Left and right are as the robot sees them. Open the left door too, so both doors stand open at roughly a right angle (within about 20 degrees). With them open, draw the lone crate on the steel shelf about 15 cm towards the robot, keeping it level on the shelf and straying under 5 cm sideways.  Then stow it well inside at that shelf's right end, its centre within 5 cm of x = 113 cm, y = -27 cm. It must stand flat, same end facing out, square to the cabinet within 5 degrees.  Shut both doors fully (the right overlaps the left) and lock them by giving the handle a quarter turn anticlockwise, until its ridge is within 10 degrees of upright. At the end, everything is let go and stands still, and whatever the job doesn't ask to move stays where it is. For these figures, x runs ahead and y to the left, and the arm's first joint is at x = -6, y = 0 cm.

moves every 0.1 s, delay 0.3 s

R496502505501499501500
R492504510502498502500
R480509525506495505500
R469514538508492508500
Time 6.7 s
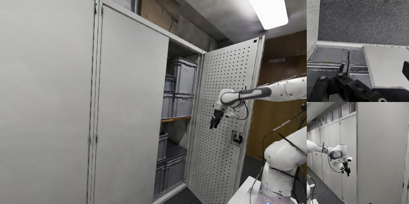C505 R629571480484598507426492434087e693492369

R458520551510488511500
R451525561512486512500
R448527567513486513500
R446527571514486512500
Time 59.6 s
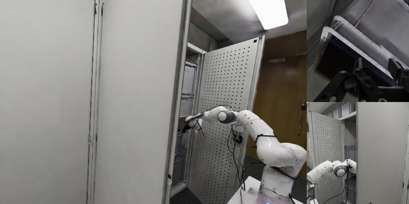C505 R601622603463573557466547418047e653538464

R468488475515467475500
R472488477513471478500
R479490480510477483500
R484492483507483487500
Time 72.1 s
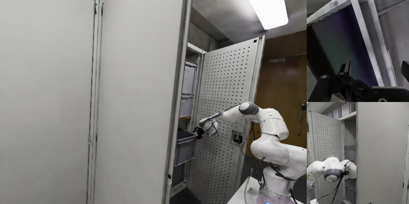C505 R631626582459573555508563423086e687523458

R484487463477539518500
R484488463477539519500
R484489463477538519500
R486491465480533517500
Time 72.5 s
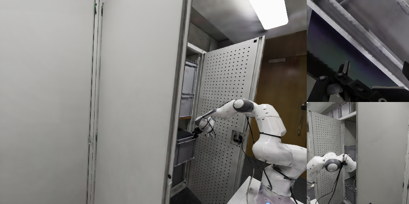C505 R623624575466578552465541416088e671515453

R489493468482529514500
R494495473486521510500
R498497478490515507500
R501498482494509504500
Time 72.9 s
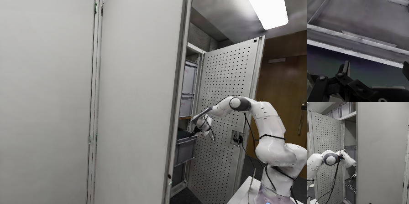C505 R617622567469583547430513430088e660510447

R503498485496505502500
R503499487497502501500
R502498488
R502498488
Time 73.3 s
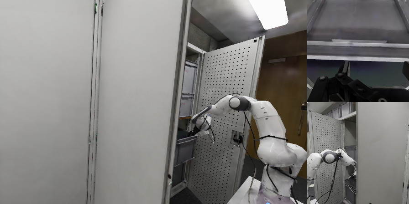C505 R615622564469584544419502441088e657508444

R501497488
R501497490
R500497492
R500498495
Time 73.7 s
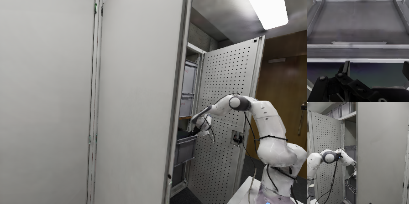C505 R615622563469585543418500442088e657508444

hold
hold
R500502502
R500502502
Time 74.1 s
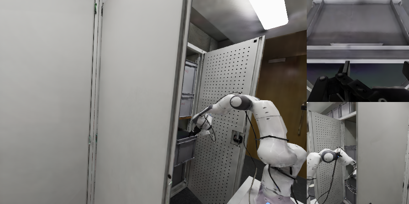C505 R615621561469585543419500442088e657506442

R500501503
R500501503
R499501503
R499501502
R499501502
R499501502
R499501502
R499501502
R499501502
R499501502
R499501502
R499501502
R499505503501500500476
R498509504501500500476
R496520507502500501479
R496529508503500501489
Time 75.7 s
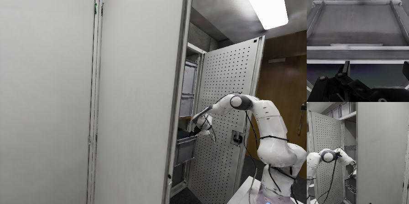C505 R616621561469585543419500442084e657507442

R495535512504500501500
R497539514505500501500
R495530519505500501500
R491521524505499502500
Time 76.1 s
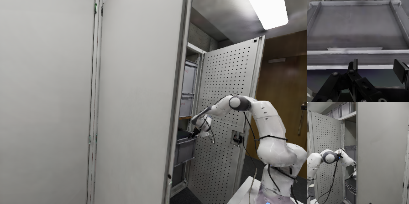C505 R614626561468585542418498442063e657509445

R487510530505499502500
R484503534506500502500
R481499539507500502500
R478500542507499502500
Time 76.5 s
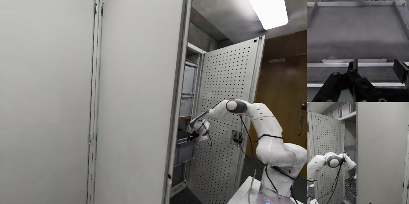C505 R612636564467584544418498442063e657516452

R476501547507499502500
R474500554508499502500
R472498558508499503500
R470498560508499504500
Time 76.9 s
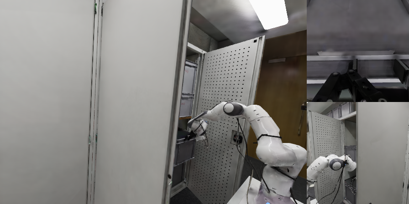C505 R607637573465581547418498442063e656523457

R471498556508499503500e485549519
R469495561508499504500e484554519
R471495557508499504500
R475497548507500503500
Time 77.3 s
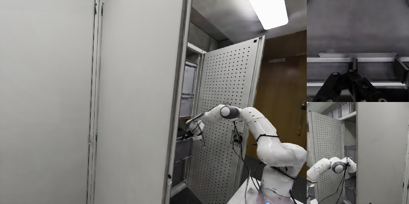C505 R602638582463579549419498442063e653531461

R481497538506500502500
R484496533505500502500
R486495529505500501500
R487496527504500501500
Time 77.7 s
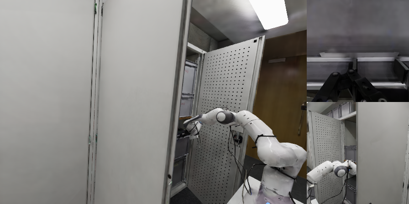C505 R596638594460575553419498441063e650541464

R487496527504500501500
R487497526504500501500
R488498524504500501500
R489498522504500501500
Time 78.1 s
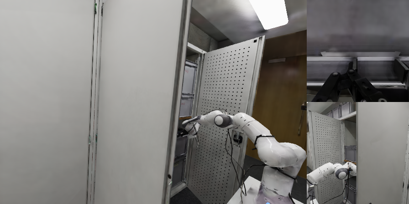C505 R593638600459573555419499441063e647548466

R490498521504501501500
R490497521503501501500
R491497519503501501500
R492496518504501501500
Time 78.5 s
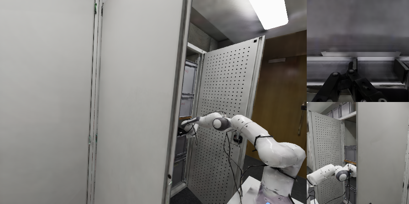C505 R590638605458572556419499441063e646555467

R494496517504501501500
R495496516503501501500
R494496517
R494496517
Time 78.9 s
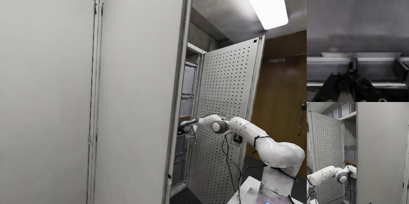C505 R588638607458571557419499441063e645560467

R493496517503500500500
R495497514504501500500
R496497513504501500500
R497498510
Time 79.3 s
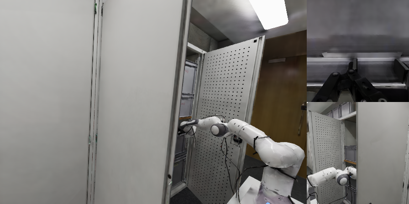C505 R587638610457570557419498441063e644565467

R497496508
R500500500500500500500
hold
R502500495
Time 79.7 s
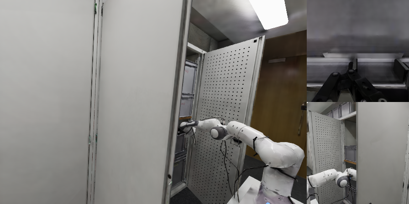C505 R587638612458570557419499441063e644570467

R502500495
R506498490498501499524
R510496485496503497524
R518488469491506494521
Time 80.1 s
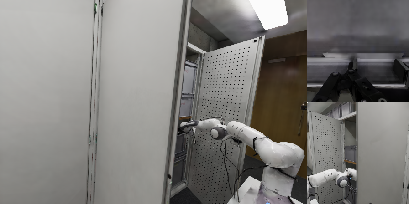C505 R587638612458570557419499441063e644570467

R525479455488509491512
R524468437486511490500
R522460421486511490500
R513461406487510492500
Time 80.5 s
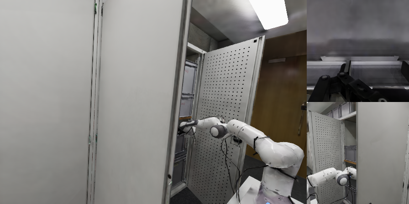C505 R587639609460573555418499442086e642564466

R511473391486509493500
R511490381486509493500
R513499378487508493500
R512496381489508493500
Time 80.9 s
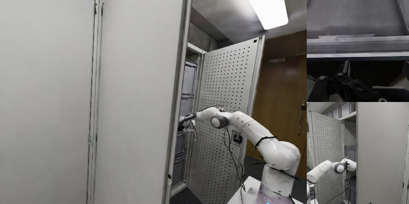C505 R582619598467577554415501448088e636540457

R505481388493507495500
R497466395495506497500
R492458399496505499500
R491457401496505499500
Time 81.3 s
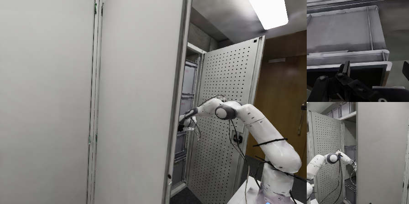C505 R577615570474584548412500453088e631519439

R491459402495504499500
R490463402495504500500
R489465403494504500500
R489469403495502502500
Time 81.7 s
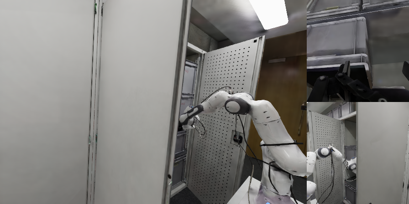C505 R569600542480585548409503458088e632503417

R489472403496500503500
R489478401497497505500
R490482399498494507500
R489482396500491509500
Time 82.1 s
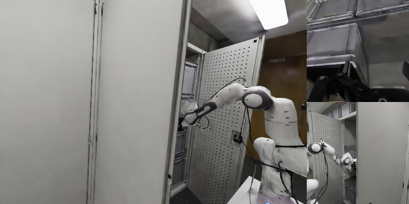C505 R562588520483585550408505461088e642495405

R488479394502489510500e591493513
R488475396504488510500e577497504
R490473400506488509500
R491474404507489509500
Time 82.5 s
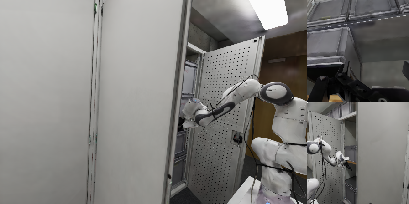C505 R556583494480583552409504458088e663489405

R492475406508490508500
R493476409509490507500
R493476410510490507500
R493477411510490507500
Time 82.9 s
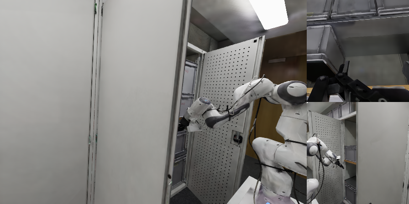C505 R548575461465577553415498447088e678488405

R492477411510490507500
R492478412511490507500e513500486
R492478413511490507500e508499485
R496482413511490508500
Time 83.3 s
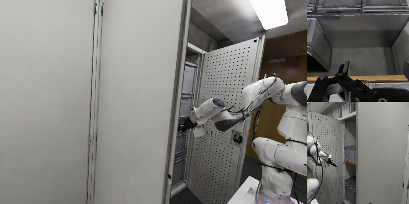C505 R543568434455570556421498439088e683488402

R500485414511490508500
R507490414511489509500
R513494414511489510500
R518498414511489510500
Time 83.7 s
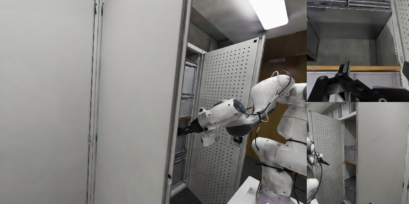C505 R539563410446562557426499432088e684487399

R521500414511489511500
R517500416510489511500
R512501418510489511500
R497502429510491511500e476498472
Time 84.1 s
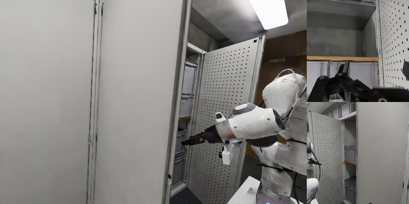C505 R543560379434550556435499424088e684487395

R482501438510492511500e464498468
R463501457509495510500
R449503472508497509500
R451504485506499507500
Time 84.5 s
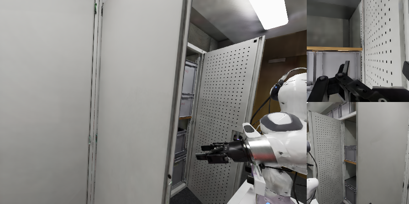C505 R546560358425539553442499418088e681487391

R459505490504499505500
R474504492503499503500
R486501493502499502500
R494499494502498502500
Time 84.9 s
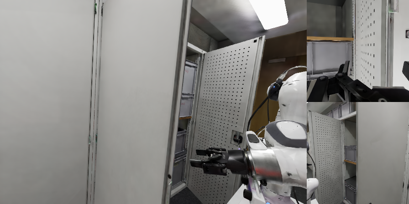C505 R534560350421529554444500417088e669487384

R497498495502498502500
R499499496502498502500
R499499497502498501500
R499501498
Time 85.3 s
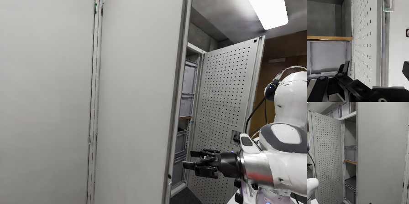C505 R531560349421528554443500418088e664488382

hold
hold
hold
hold
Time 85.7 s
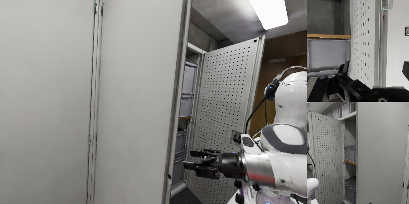C505 R530560348420526554444500417088e664488381

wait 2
R496500498
R491500497
R480500497
R470500497
R464501503
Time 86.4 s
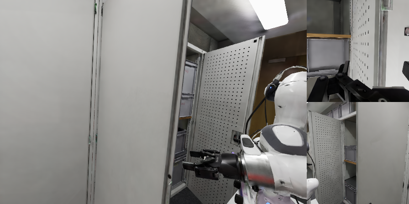C505 R530560348420526554445501417088e664488381

R461502508
R464503514
R468502517
R478501516499500499500
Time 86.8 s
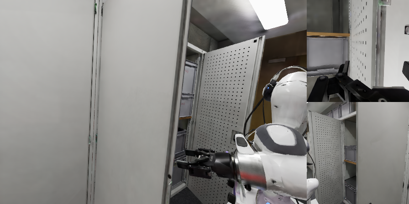C505 R524560349420525554444501417088e660488380

R487500515
R496499511499500499500
R501499510
R506499510499500499500
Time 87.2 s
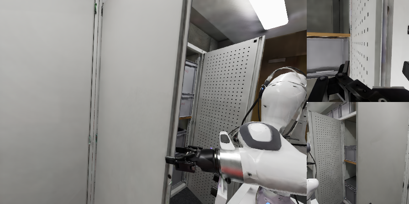C505 R516560356420525555443500418088e656489380

R510499512
R516498518499501499500
R522497523498502499500
R528496531498503498500
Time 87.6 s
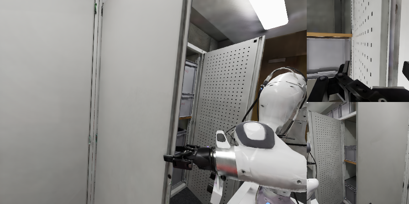C505 R516561358421525556442501418088e656489381

R535496538497505498500
R542496549497507497500
R547497556496509497500
R552497566495511496500
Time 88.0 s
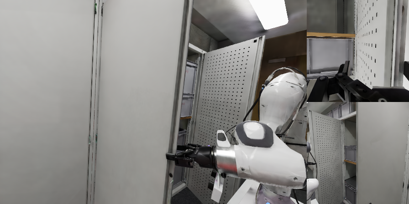C505 R520561362422525557441501419088e659488382

R555497572495512495500
R557497580494513494500
R559497586494513494500
R559498594493514493500
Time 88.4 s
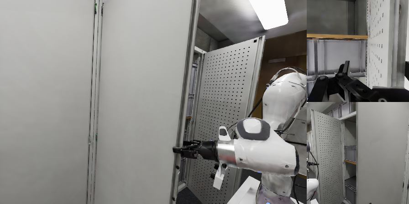C505 R530561376427527563435500424088e669487386

R558499600492514493500e569511515
R555499607491515492500e562512510
R551500611490515493500
R543501613490515493500
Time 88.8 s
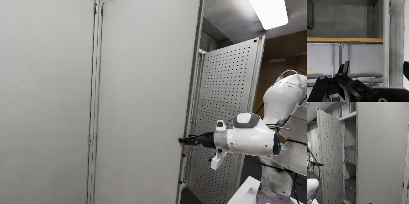C505 R543561400438532571425500434088e684487391

R535502612489514493500
R523504610489513493500
R512504608489511494500
R498503608490510495500
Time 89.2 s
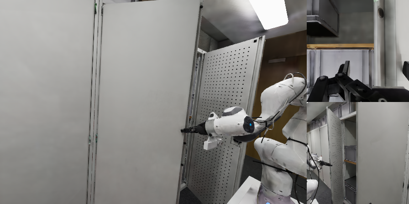C505 R557561439455542579413500451088e695489393

R486504610491509495500
R473507613492505495500
R463509616493502495500
R455510615495498495500
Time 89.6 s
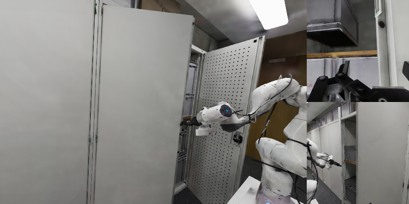C505 R563561467467551579408498462088e693489395

R448508614497495496500
R443506606498493497500
R441505599500492497500
R441503588502492497500
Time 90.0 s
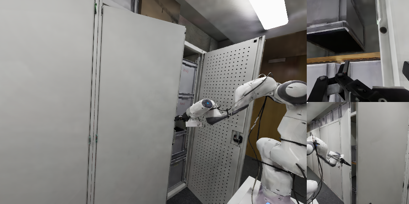C505 R558563500471558576406498465088e673488401

R443501580503492498500
R447499567503493498500
R452497558503494499500
R460494547502495500500
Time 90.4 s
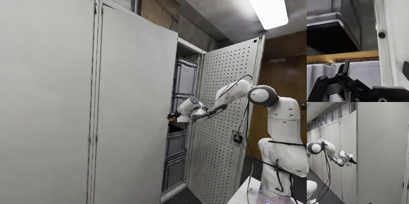C505 R546566526468562571408498460088e648493410

R465492539502495500500
R473492529502496500500
R479492521502497500500
R485493513
